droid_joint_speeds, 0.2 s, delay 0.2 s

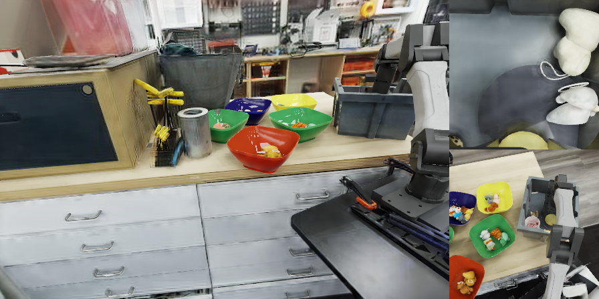R joints -43 143 128 -63 0 0, 359 -337 37, 16 -15 -98, -69 -72 0, 63. Camera -182 564 386, 82 -33 -48, -41 -91 -6

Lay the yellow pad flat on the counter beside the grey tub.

[0.00, 0.00, 0.04, -0.02, 0.01, 0.00, 0.19]
